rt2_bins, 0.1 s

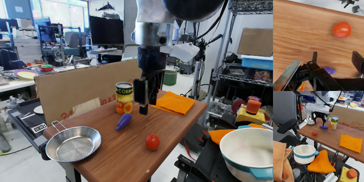R 481 103 106, -1 0 -100, -25 97 0, 64. Camera 261 417 303, 60 -71 -36, -75 -66 5

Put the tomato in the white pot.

0 124 130 124 128 128 128 70
